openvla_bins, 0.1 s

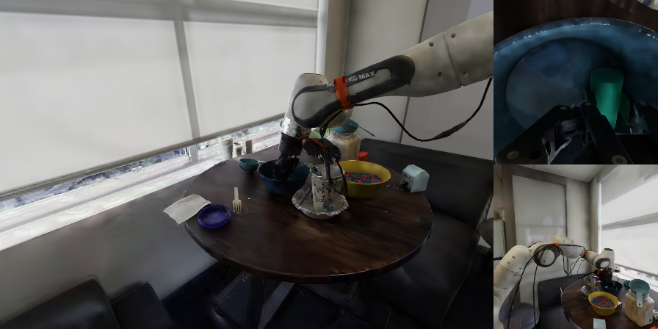R 111 64 798, -21 91 35, -62 16 -77, 29. Camera 401, -6 -92 -39

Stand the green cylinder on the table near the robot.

129 118 124 128 128 128 0
